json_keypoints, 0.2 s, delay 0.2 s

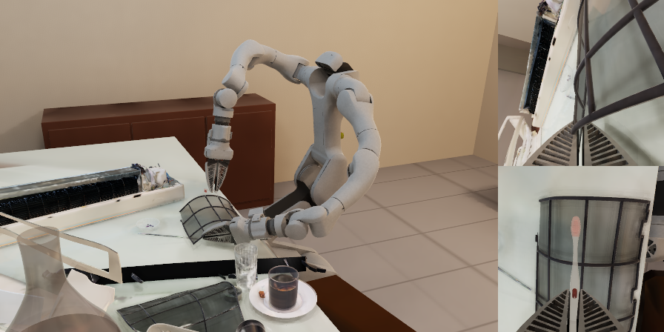R 540 151 134, 20 17 -96, -98 -1 -21, 10. L 615 307 34, 74 -61 -30, -37 0 -93, 5. Camera 963 1684 803, -32 -88 -34, -94 34 0
{"right": {"points": [515.9, 130.3, 249.5, 554.7, 151.3, 136.9, 525.2, 151.0, 130.7]}, "left": {"points": [526.0, 380.2, 69.4, 610.0, 307.4, 22.5, 619.2, 307.4, 45.4]}}

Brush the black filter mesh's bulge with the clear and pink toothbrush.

{"right": {"points": [518.2, 108.0, 255.0, 550.2, 124.9, 140.1, 530.5, 124.6, 136.3]}, "left": {"points": [513.1, 382.6, 82.8, 602.6, 315.8, 37.7, 610.0, 316.2, 56.3]}}
